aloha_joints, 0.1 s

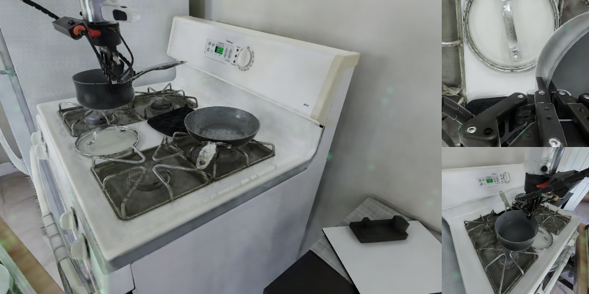R joints 1 -4 23 -133 0 129 34, 457 201 172, 0 -2 -100, 20 98 -2, 5. Camera 65 -472 437, 68 51 -52, 62 -78 5
[0.018, -0.076, 0.400, -2.318, 0.006, 2.254, 0.599, 0.05]

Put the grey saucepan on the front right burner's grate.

[-0.004, -0.200, 0.326, -2.412, 0.076, 2.237, 0.369, 0.00]
